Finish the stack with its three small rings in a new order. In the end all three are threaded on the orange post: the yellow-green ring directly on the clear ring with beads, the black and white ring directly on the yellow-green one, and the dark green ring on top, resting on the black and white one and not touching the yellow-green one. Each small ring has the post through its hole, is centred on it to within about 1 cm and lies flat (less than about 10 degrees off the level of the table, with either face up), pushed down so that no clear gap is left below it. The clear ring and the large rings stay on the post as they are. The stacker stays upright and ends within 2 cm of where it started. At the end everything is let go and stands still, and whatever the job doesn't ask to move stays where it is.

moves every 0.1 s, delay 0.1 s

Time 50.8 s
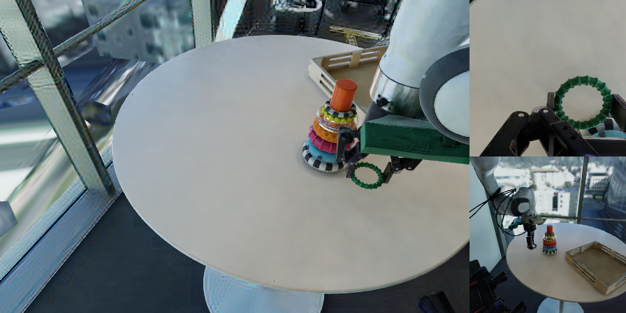C546 R561609347502600501402502521062e614464282

R490419526
R485424533498500502490
R481436544498500502490
R477446552497499503490
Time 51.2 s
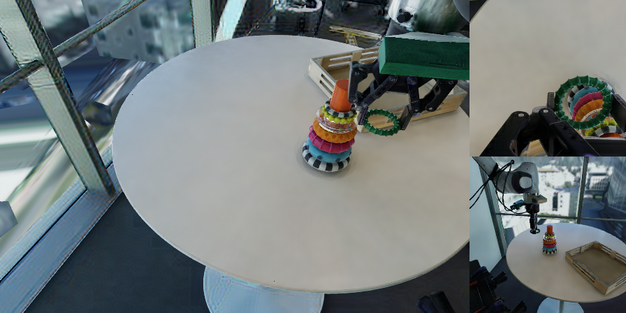C546 R561584354503600502402502521062e622457273

R475469556497499503490
R475489558497499503490
R476517550497499502490
R478536541496499502490
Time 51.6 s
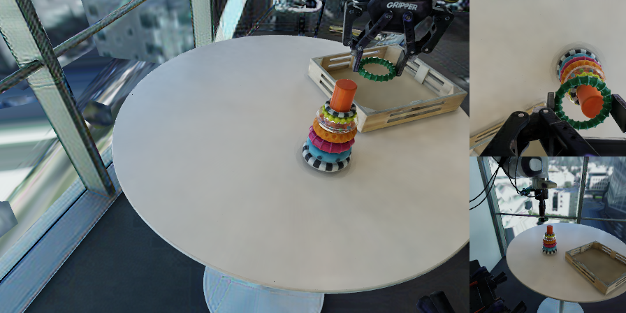C546 R558570368502600503402501522062e621459276

R481542528496499502490
R484538520497499502490
R485525515499499503490
R487514513500499504490
